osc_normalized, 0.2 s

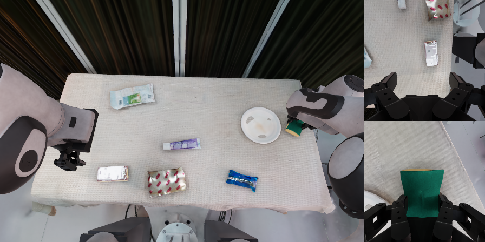R 529 -519 29, -1 1 -100, -48 -88 0, 44. L 322 241 315, -2 0 -100, -100 1 2, 85. Camera 194 -34 859, 37 2 -93, 4 -100 0

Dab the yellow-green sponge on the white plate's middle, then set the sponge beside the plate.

[0.000, -0.004, -0.036, 0.000, 0.000, 0.000, 0.90, 0.000, 0.000, 0.000, 0.000, 0.000, 0.000, -1.00]
